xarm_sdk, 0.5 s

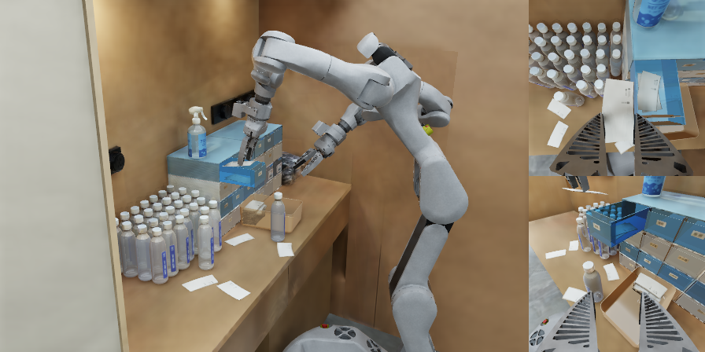R 260 -302 262, 67 36 -65, 48 -88 0, 77. L 451 -76 372, 28 -12 -95, -33 -95 2, 51. Camera 124 1776 991, 13 -93 -34, -99 -14 0
right.set_servo_cartesian([259.5, -302.1, 261.8, 179.9, -49.7, 28.6])
right.set_gripper_position(543)
left.set_servo_cartesian([450.6, -76.2, 372.4, 178.8, -17.6, -18.7])
left.set_gripper_position(363)

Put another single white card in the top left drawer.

right.set_servo_cartesian([259.3, -302.1, 261.8, 179.8, -49.7, 28.7])
right.set_gripper_position(540)
left.set_servo_cartesian([471.8, -141.3, 381.4, 177.5, -13.5, -24.8])
left.set_gripper_position(338)
